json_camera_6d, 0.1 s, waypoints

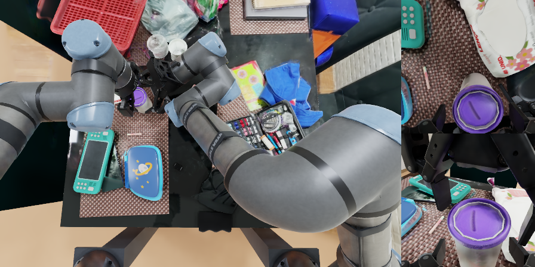R -201 -109 733, -78 44 44, -42 -89 16, 88. L -203 -115 688, 1 17 99, 9 -98 17, 88. Camera 755, 0 -17 -99
{"right": {"position": [-0.201, -0.109, 0.733], "rotation": [-0.461, 0.057, -0.886, -0.418, -0.894, 0.160], "gripper": 0.088}, "left": {"position": [-0.203, -0.115, 0.688], "rotation": [-0.996, -0.088, 0.023, 0.091, -0.982, 0.167], "gripper": 0.088}}

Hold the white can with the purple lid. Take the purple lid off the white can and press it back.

{"right": {"position": [-0.206, -0.106, 0.735], "rotation": [-0.469, 0.057, -0.881, -0.415, -0.895, 0.163], "gripper": 0.047}, "left": {"position": [-0.203, -0.114, 0.691], "rotation": [-0.995, -0.092, 0.024, 0.095, -0.981, 0.167], "gripper": 0.048}}
